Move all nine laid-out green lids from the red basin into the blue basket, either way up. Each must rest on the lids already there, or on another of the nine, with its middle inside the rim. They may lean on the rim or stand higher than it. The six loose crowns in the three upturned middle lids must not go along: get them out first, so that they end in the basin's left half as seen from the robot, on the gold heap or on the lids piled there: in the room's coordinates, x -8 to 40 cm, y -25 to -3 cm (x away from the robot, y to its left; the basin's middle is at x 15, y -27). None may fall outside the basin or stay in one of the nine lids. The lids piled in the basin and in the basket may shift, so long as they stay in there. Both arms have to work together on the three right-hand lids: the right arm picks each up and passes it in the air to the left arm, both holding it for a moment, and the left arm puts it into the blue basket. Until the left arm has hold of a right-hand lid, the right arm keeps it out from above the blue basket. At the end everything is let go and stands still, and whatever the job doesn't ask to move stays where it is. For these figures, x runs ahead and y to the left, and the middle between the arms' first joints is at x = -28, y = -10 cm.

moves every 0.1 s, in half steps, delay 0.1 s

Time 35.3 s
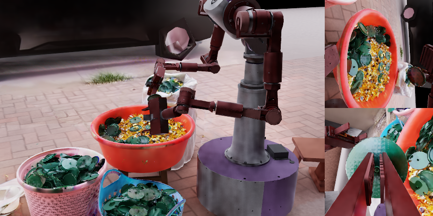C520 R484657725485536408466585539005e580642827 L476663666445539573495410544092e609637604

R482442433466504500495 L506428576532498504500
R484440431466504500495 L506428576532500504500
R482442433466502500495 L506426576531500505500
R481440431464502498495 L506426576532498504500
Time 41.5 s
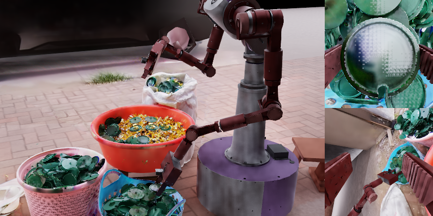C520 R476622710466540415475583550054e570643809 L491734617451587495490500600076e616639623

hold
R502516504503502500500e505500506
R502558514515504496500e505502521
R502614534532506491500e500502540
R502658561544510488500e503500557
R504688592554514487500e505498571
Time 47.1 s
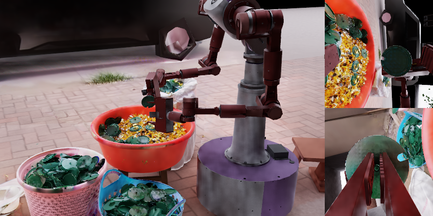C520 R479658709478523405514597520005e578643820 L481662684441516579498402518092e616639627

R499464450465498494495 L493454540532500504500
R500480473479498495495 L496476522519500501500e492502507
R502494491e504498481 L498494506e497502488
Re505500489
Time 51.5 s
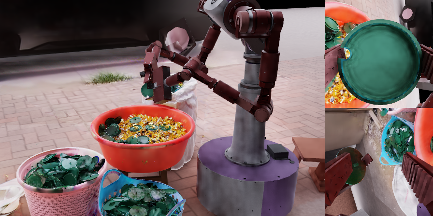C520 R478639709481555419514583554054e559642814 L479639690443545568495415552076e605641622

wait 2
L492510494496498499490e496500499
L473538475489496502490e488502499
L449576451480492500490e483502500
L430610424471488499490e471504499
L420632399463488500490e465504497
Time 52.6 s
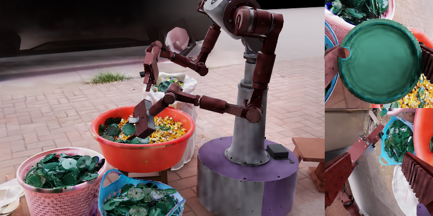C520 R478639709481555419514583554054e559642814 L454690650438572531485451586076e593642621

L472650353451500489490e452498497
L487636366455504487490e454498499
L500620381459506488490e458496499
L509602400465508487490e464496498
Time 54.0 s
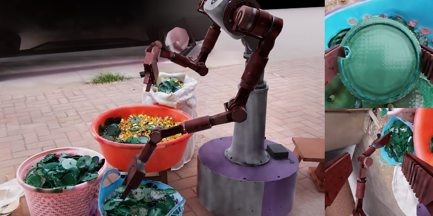C520 R477641710481556420514583555054e558642815 L453733608451587495490501599076e578641621

R463590547529504504500e490498510
R450626578544502505500e485498514
R442650606554502507500e481496516
R442658633562502506500e481496519
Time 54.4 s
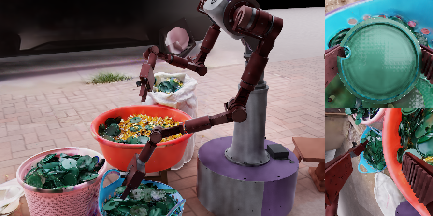C520 R470663722478574437512567574054e557641816 L453733608451587495490501599076e578641621

R446654659566500504500e479494519
R452636673566498501500e479494519
R463614679566498498500e479494519
R472588670560498497500e480494517
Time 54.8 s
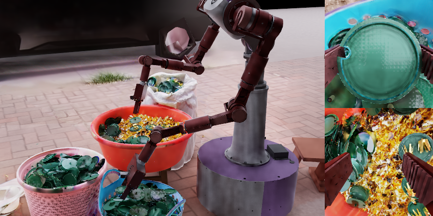C520 R458698762477596485509518598054e552640821 L453733608451587495490500599076e578641621

R478562648548496495500e485494514
R486540614537496497500e489496512
R494520565521500498500e492498507
R497506525508500499500e496498502
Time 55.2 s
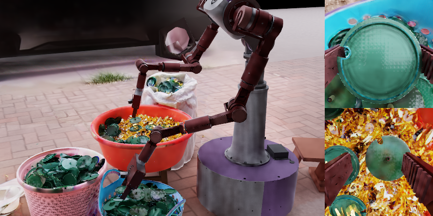C520 R455708786479597512507489599054e549639823 L453733608451587495490500599076e578641621

R499500504
hold
hold
hold
R500512500500500500477 L499508502
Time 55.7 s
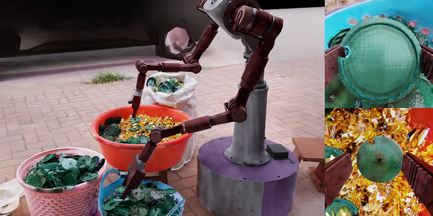C520 R455708787480597513507488599054e549639823 L453733608451587495490500599076e578641621

R499522502500500500477 L500516500
R500526503500500500493e517506473 L500516500
R502526501e520508465 L500514500
R503524500 L498508499
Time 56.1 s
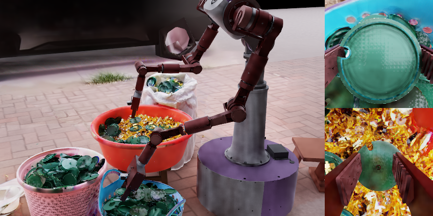C520 R454712787479597513507488599033e550640821 L453736608451587495490500599076e577641621

R504522501
R503512502500500500467 L500500500500500500517
R500502500500500500467e507502483 L500498500500500500517
R500500500500500500490e505502484 L500500500500500500506
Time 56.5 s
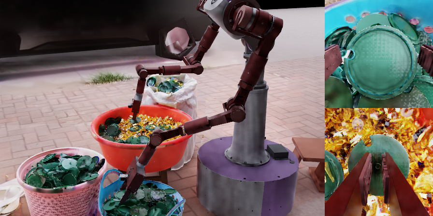C520 R454715788479597513507488599008e552640819 L453736608451587495490500599089e577641621

R502500497500502500495
R501500498500502500495
R500500500500500500495
R500488500 L500486500
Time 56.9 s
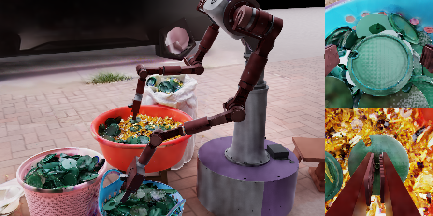C520 R454715788479597513507488599005e553641817 L453736608451587495490500599092e577641621

R500474500 L500474500
R505464484484500498495 L506458522516502502500
R509458464467502498495e529504481 L512442541530502502500
R515454446464504498495e534506468 L519438556535498503500
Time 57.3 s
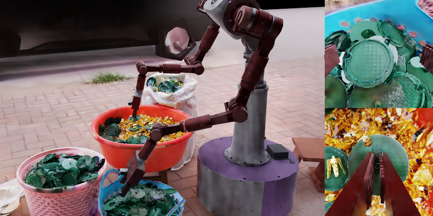C520 R455709785480598505507496600005e554641817 L453729613450586503491492599092e580641621

R520452433464504498495 L519432561534498505500
R520450428464502498495 L523434567534500505500
R520450428462502497495 L525436568535500503500
R519450430462502497495 L523432567533500502500
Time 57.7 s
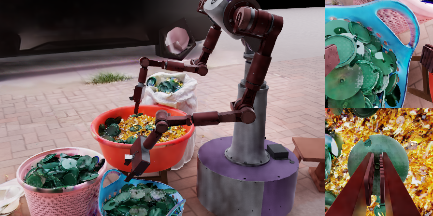C520 R459697769481595475509527596005e560641811 L458713627447581526490463593092e588642621

R520448428464502498495e524500461 L522434568533500502500
R520448428464502498495e526500455 L522434565534500505500
R520450425462504497495 L523434567534500505500
R520450428465504497495 L522432568532500504500
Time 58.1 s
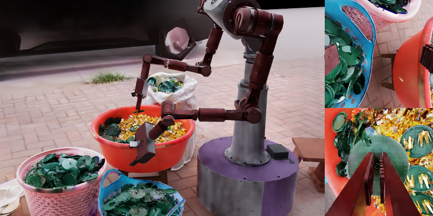C520 R463686753481585450512552584005e565641804 L463698641445570546492441580092e594642623

R520448428464502498495 L522434568533502502500
R520448428464502498495 L523434567535502503500
R519450430464502498495 L522434565534500505500
R519448430462502497495 L523434567535500503500
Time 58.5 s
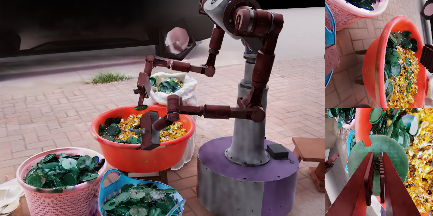C520 R468674738481568429513573567005e571640797 L467683656443554562494422563092e600642628

R520448428464502496495 L523432567535500503500e528496508
R520448428464502498495 L520432567532500504500e531496505
R519448430464502498495e527496483 L523434567533500502500
R519448430464502498495e525496489 L523432567535500503500
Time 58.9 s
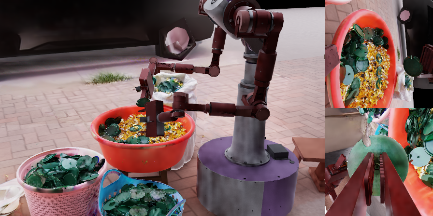C520 R471663724481549415514587547005e576639790 L471670669443537573496410543092e605642632

R521450431464502498495 L523432567535500503500
R521450431464502496495 L522432568535500503500e531494508
R519448430464502496495e523494482 L522434565532500504500e533494499
R517454440464502498495e520498497 L521444555533500502500
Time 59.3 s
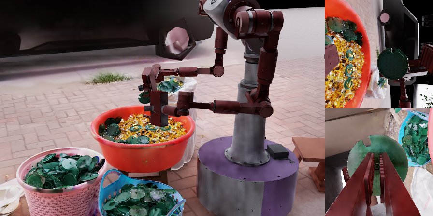C520 R475651709480524405517596521005e581637784 L476654685442515580499402518092e610640638

R514462451464502498495 L516452546535500503500
R508484476480502497495 L508474526520500503500e510498497
R502496494e502502504 L502494507e505502479
Re499504512
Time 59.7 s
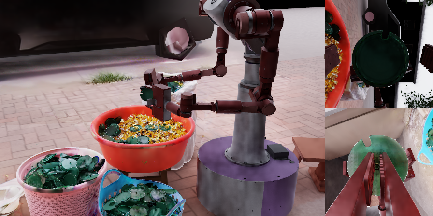C520 R478646701479505402518598501005e584636782 L479646692442499581500400499092e613639641

hold
hold
hold
R501494488 L497492510
R504486478 L496486522
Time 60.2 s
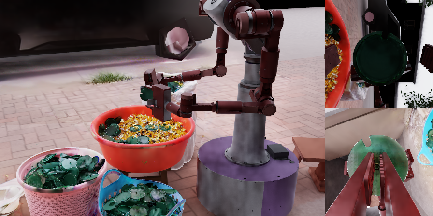C520 R478645700479505402518598501005e584637784 L479646692441499581500400499092e614639639

R505486479e499508522 L497488520e502502474
R502490484e495512534 L499490514e502502460
R504498491 L501496508498502499471
L500500500498500499471
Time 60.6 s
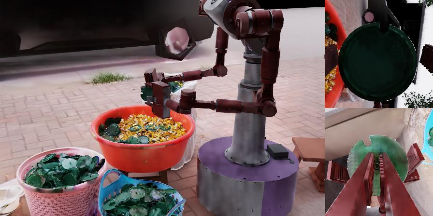C520 R479644697479505402519598501005e584638786 L478644696441500581500400500077e614640636

L500500500500500500488
L500500500500500500488
L500500500500500500488
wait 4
R500500500500500500521
R500500500500500500521
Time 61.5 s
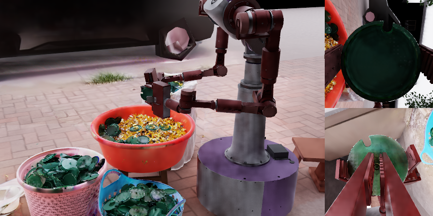C520 R479644697479505402519598501011e584638786 L478643696441500581500400500076e614640635

R500500500500500500508
hold
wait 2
R497492510 L502492491
R496486522 L501486481
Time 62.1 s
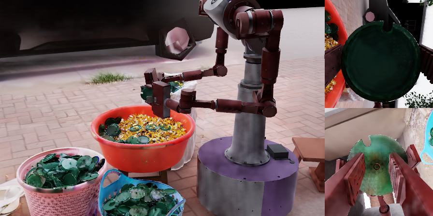C520 R479643697479505402519598501025e584638787 L478643696441500581500400500076e614640634

R497484528514498508540e486514547 L501486478484500498490
R498482530529494514540e474518563 L501484481468500496490e499500437
R496486532533494516540 L502486487462500497490e493500445
R495488531531496518526 L501486488463500500490
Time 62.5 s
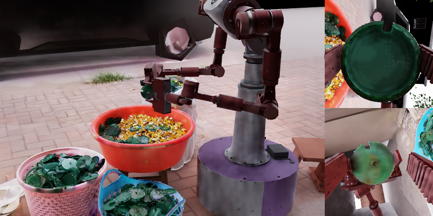C520 R478640703481517403512598515074e581640795 L479640692442513580497401514076e613640628

R497488525531494518509 L500490490461500499490
R496488522531494518500 L501488496462500497490
R496490519531494518500 L499488494464500498490
R497490518533494516500 L498492493464500498490
